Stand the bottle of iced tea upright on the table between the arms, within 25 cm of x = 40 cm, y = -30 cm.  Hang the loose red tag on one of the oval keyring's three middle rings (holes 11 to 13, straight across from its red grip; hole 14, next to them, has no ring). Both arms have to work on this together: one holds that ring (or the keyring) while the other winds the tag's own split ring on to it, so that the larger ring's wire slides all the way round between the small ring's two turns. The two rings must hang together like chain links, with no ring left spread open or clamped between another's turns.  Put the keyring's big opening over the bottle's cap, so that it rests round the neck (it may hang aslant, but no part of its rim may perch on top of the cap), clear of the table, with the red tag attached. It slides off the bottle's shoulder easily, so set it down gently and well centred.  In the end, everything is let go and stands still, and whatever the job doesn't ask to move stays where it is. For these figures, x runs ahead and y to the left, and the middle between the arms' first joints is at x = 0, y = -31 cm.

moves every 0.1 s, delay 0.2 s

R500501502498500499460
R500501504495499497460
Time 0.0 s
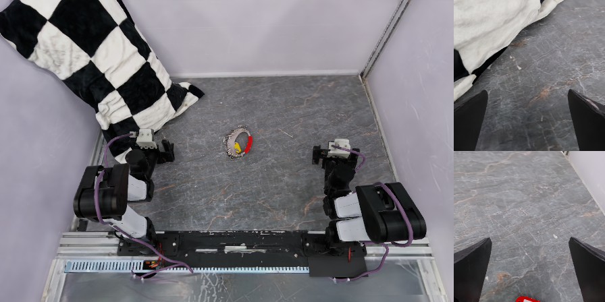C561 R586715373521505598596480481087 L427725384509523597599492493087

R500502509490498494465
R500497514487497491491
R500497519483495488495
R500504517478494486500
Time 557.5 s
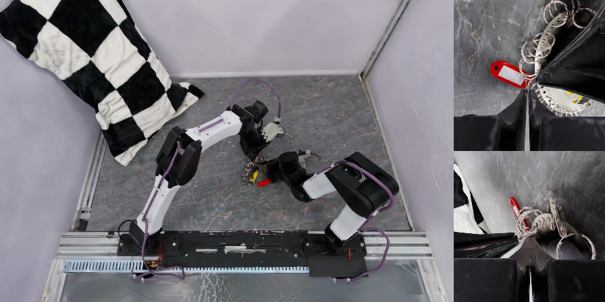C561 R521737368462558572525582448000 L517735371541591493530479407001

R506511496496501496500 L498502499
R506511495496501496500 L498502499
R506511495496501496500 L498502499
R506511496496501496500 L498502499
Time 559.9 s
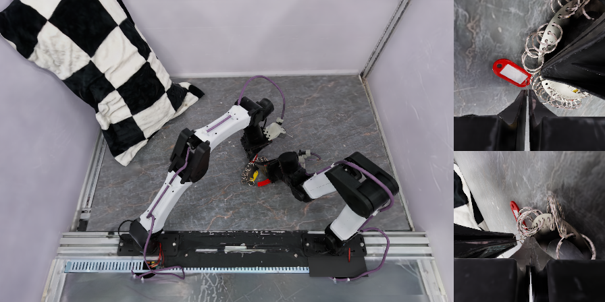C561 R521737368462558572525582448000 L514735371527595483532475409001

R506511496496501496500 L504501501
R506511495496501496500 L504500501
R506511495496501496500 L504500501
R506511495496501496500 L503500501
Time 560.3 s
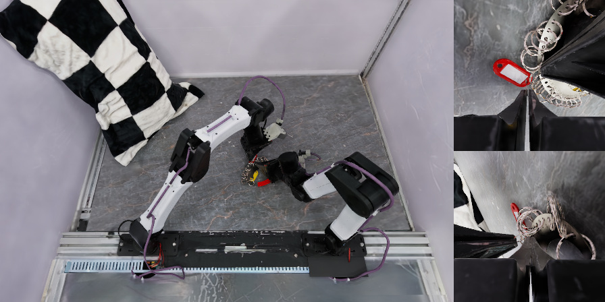C561 R521737368462558572525582448000 L514735370525595483532475408001

R506511495496501496500 L503500502
R506511495496501496500 L503500502
R506511495496501496500 L503500502
R506511495496501496500 L502500501
R506511495496501496500 L502501501
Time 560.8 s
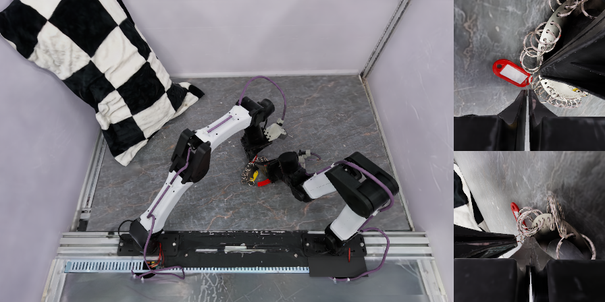C561 R521737368462558572525582448000 L514735370525595483531475408001

R506511495496501496500
R506511495496501496500 L502500501
R506511495496501496500 L503500500
R506511495496501496500 L504500500
R506511495496501496500 L504500500
R506511495496501496500 L504500500
R506511495496501496500 L504500500
R506511495496501496500 L504500500
R506511495496501496500 L503500500
R506511496496501496500
R506511495496501496500
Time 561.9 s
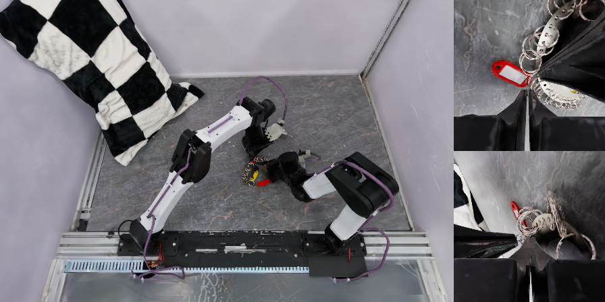C561 R521737368462558572525582448000 L515735370526595483530476408001

R506511495496501496500
R506511495496501496500
R506511495496501496500
R506511496496501496500
R506511496496501496500
R506511495496501496500
R506511495496501496500
R506511495496501496500
R506511495496501496500 L500500499
R506511495496501496500 L501500498
R506511495496501496500 L501500497
R506511495496501496500 L501499496
R506511495496501496500 L501499496
R506511495496501496500 L501499496
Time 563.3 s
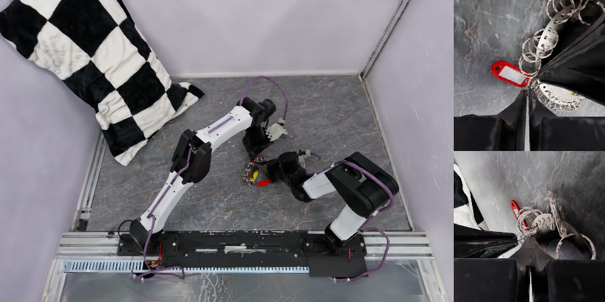C561 R521737368462558572525582448000 L516735370526595484531476408001

R506511495496501496500 L500499496
R506511496496501496500 L500499496
R506511496496501496500 L500499496
R506511495496501496500 L499499496
R506511495496501496500 L499499496
R506511495496501496500 L499500497
R506511495496501496500 L499499497
R506511496496501496500 L499499497
R506511495496501496500 L499499497
R506511495496501496500 L499500497
R506511495496501496500 L499500497
R506511495496501496500 L499500497
R506511496496501496500 L499499496
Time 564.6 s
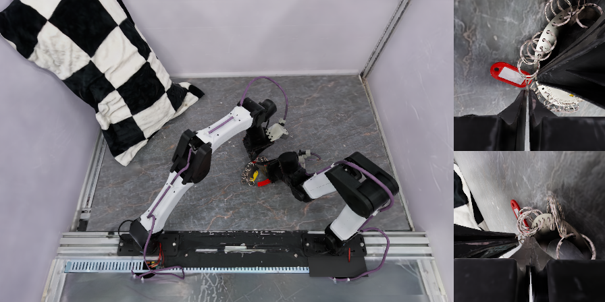C561 R521737368462558572525582448000 L516735370527595484531476408001

R506511495496501496500 L499498496
R506511495496501496500 L499497496
R506511496496501496500 L499495495
R506511495496501496500 L499494495
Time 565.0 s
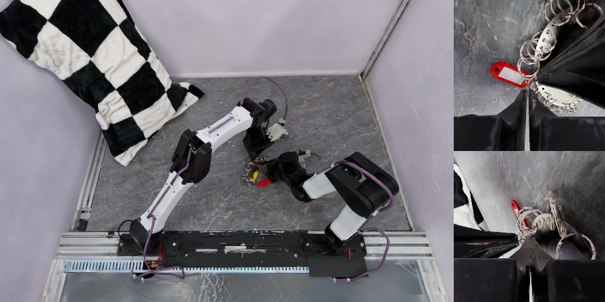C561 R521737368462558572525582448000 L516735370527595484531476408001

R506511495496501496500 L499494495
R506511496496501496500 L499494495
R506511496496501496500 L499494495
R506511495496501496500 L499494495
R506511495496501496500 L499494495
R506511495496501496500 L499494495
R506511495496501496500 L499494495
R506511495496501496500 L499494495
R506511495496501496500 L499494495
R506511495496501496500 L499494495
R506511495496501496500 L499494495
R506511495496501496500 L499494495
R506511495496501496500 L498494495
R506511495496501496500 L498494495
R506511495496501496500 L498494496
R506511496496501496500 L499494496
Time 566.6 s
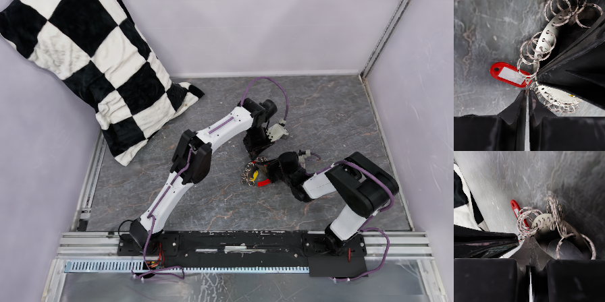C561 R521737368462558572525582448000 L516735370526595485530477408001

R506511495496501496500 L499495497
R506511495496501496500 L500494497499500498499
R506511495496501496500 L500494497500499497499
R506511496496501496500 L500494497500499495499
R506511496496501496500 L501494497500498493499
R506511496496501496500 L501493497500498492499
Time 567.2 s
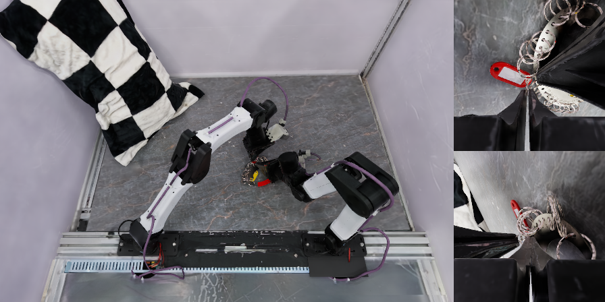C561 R521737368462558572525582448000 L516735370527595486530478407001

R506511496496502496500 L502493497500498491499
R506511496496502496500 L503493498499497491499
R506511496497502496500 L505493498498497490499
R507511496497502496500 L505493498497498491499
